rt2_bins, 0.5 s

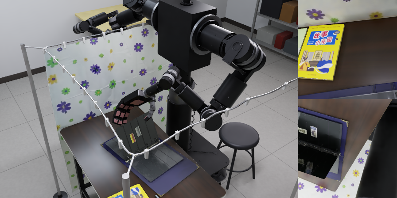R 171 -556 351, -1 -2 -100, -66 75 -1, 117, tips -37 85 167, 69 210 227, 66 238 202, 64 257 169. L 387 110 278, -36 0 -93, -89 31 34, 117, tips -32 -93 163, 61 -217 210, 48 -243 186, 44 -261 153. Camera 1128 1295 1386, -46 -68 -56, -83 56 0

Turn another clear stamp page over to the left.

0 128 128 128 128 128 128 0 128 128 128 128 128 128 128 128 128 128 128 128 126 148 140 135 130 126 11 128 128 128 128 129 127 128 128 128 128 128 128
